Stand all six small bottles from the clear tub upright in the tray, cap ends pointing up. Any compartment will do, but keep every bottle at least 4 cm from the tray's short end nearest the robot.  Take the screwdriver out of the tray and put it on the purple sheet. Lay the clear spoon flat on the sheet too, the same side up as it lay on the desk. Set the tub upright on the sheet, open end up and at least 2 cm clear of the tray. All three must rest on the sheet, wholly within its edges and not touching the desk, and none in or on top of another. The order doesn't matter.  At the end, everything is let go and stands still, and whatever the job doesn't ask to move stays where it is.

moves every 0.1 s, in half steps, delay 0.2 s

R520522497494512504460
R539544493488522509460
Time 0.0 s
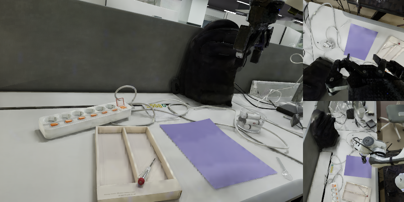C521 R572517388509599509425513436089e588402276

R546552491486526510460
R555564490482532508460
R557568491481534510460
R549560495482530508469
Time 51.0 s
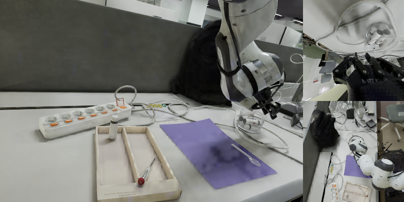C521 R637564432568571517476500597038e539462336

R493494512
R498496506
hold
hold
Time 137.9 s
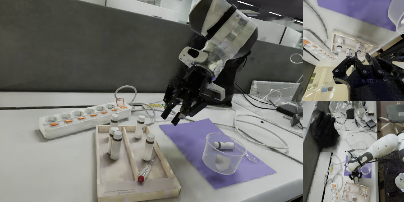C521 R525561373456579458565496424039e584422326

R581508528510516478500
R592508534512518474500
R576506524509512480500
R578506524510514478500
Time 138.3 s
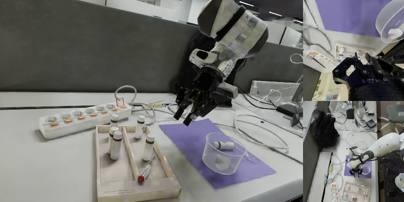C521 R535563379460585465557494418039e585421324

R581510528510516478500
R592512534513520477500
R575510523509514480500
R575518523509514480500
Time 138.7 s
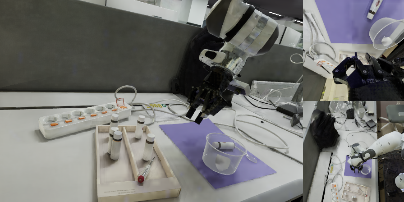C521 R546563386464590474548493413039e586419322

R576524526509516480500
R584530531512518479500
R567528520509514482500
R568536518510514484500
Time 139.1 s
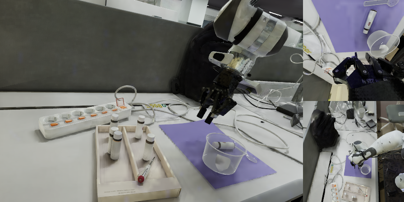C521 R556565392470594482539495408039e587419322

R568544517510514484500
R572552518510516484500
R558548511507512488500
R547546494503506491500
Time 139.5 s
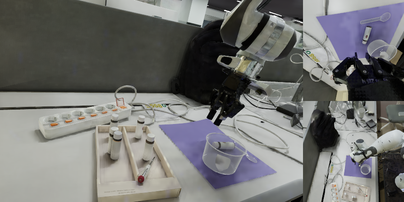C521 R566567396475596491529498404039e588419322

R537542480501502492500
R533538474
R532536471
R529532474
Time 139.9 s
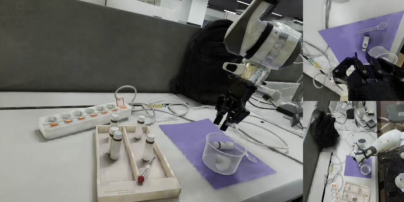C521 R573572397478597494524500403039e589421324

R528530476501496496500
R527528480
R525528479
R523526479
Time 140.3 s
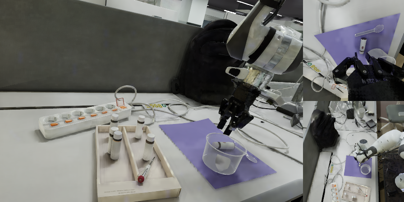C521 R576574395479598495522500402039e589421324

R522526480
R516522485
R511520487
R509518488
